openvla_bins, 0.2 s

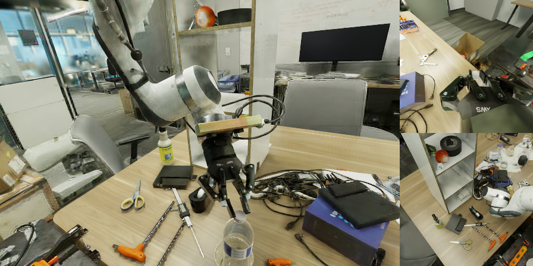R 81 163 415, 26 86 -43, -96 18 -22, 25. Camera 563, -7 -91 -41

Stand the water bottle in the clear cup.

129 131 129 128 127 128 1
